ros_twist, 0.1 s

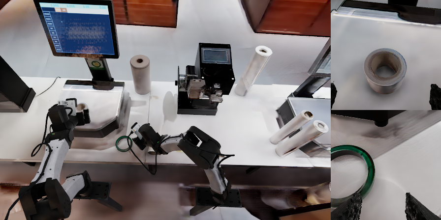R 283 112 57, 42 63 -65, 83 -56 0, 45. L 325 394 222, 84 15 -53, 17 -99 -1, 94. Camera -153 -41 1000, 55 0 -83, 5 -100 3

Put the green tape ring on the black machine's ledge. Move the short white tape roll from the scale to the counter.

right_twist: {linear: {x: 0.004, y: 0.004, z: -0.002}, angular: {x: 0.00, y: 0.00, z: 0.00}}
right_gripper: {position: 0.045}
left_twist: {linear: {x: -0.003, y: -0.002, z: 0.001}, angular: {x: 0.00, y: 0.00, z: 0.00}}
left_gripper: {position: 0.094}
